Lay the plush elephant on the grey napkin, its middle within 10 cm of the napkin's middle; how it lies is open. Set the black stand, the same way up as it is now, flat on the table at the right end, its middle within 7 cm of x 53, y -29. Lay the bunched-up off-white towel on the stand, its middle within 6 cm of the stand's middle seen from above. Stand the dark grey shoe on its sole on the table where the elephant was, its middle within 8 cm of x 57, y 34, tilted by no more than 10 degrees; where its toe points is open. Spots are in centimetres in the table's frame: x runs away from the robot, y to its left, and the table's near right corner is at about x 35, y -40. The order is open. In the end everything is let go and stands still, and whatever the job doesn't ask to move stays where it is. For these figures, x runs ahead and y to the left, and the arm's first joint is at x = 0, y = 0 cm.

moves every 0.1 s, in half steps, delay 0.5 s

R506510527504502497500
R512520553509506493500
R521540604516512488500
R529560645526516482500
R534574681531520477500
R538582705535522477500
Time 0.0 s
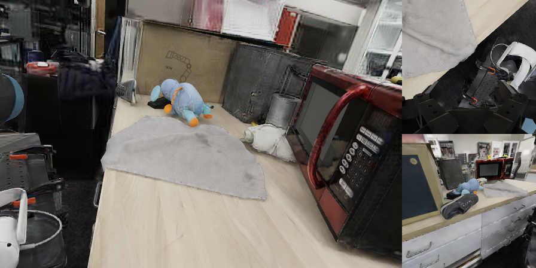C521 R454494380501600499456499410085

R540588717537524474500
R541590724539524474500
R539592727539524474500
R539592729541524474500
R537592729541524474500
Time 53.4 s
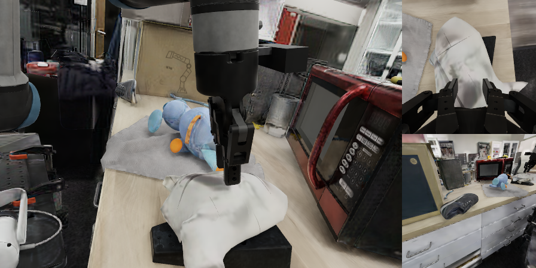C521 R519538326524597504516500401038

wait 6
R496472501
R492444501
R477408522504502499500
R463380540506506499500
R440384586510514499500
R419396623516522498500
R402414660520530495500
R389430682521534495500
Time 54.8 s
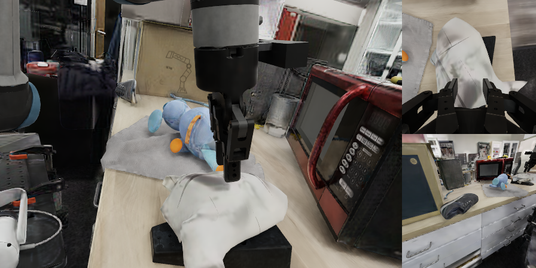C521 R518535326524597504516500401038

R383442695523536495505
R380448701525536494505
R376454704526536496506
R374458704526536496506
R372464705526538496500
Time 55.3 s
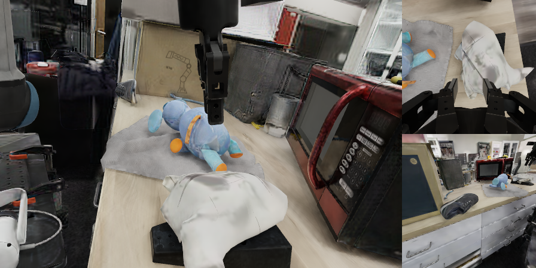C521 R508519342526596508506507400038

R368470703526538496500
R366478701526538496500
R361484700526538496500
R359494696525538494500
R357500695525538494500
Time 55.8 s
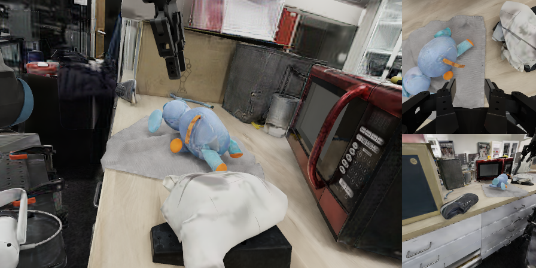C521 R490511372531594515487519403043

R352510691525538494500
R349518688525536494500
R347526684525536494505
R345532682525536494505
R344536680527538494506
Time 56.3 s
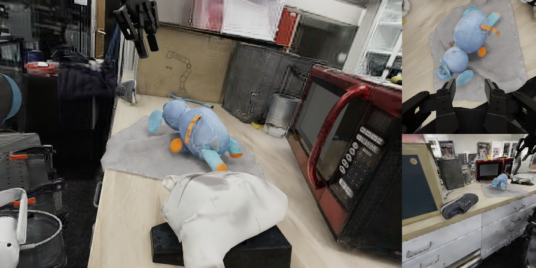C521 R470509403537591520469532411044

R342538681527538494506
R342542679528538496505
R342544679528538496500
R340544679526538496500
R340546681525538494500
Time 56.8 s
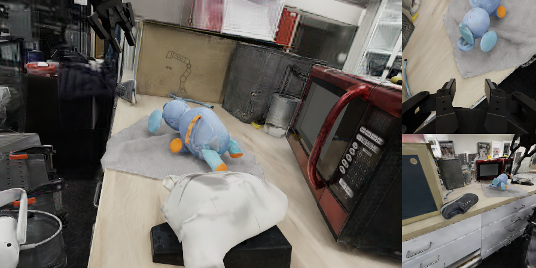C521 R447512431544587523454544423046

R340544681525538494500
R341542683525538494500
R343542683527536492500
R345544682527536492500
R371552670528532486500
